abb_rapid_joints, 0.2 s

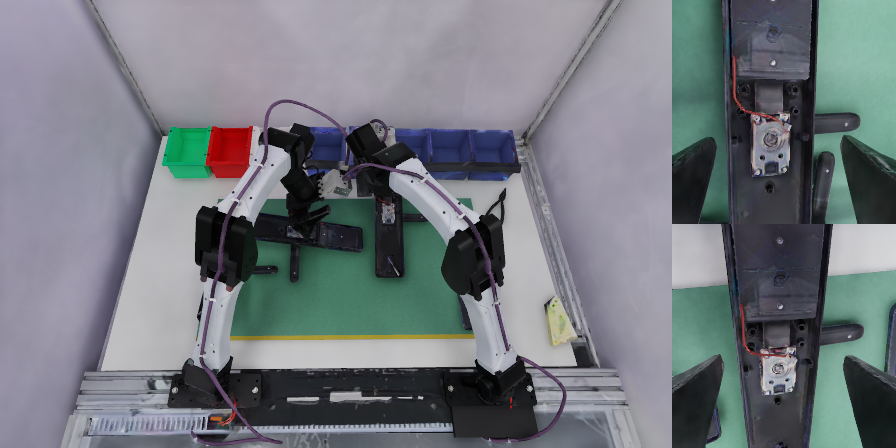R joints 32 132 124 -60 29 26, 466 -96 123, 54 -24 -81, -7 -97 24, 84. L joints -21 133 125 -84 27 62, 382 107 107, -19 -42 -89, -97 -8 25, 84. Camera -104 50 972, 48 -1 -88, -1 -100 1
T_ROB_R: MoveAbsJ [31.9,131.8,123.7,-59.6,29.3,25.8], vmax, fine, tool0;
T_ROB_R: g_MoveTo 84.3;
T_ROB_L: MoveAbsJ [-20.8,132.9,125.1,-83.9,26.9,61.8], vmax, fine, tool0;
T_ROB_L: g_MoveTo 84.4;

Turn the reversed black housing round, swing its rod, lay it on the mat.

T_ROB_R: MoveAbsJ [31.9,131.8,123.7,-59.6,29.3,25.7], vmax, fine, tool0;
T_ROB_R: g_MoveTo 84.8;
T_ROB_L: MoveAbsJ [-21.2,134.2,121.8,-80.0,26.9,63.3], vmax, fine, tool0;
T_ROB_L: g_MoveTo 84.5;
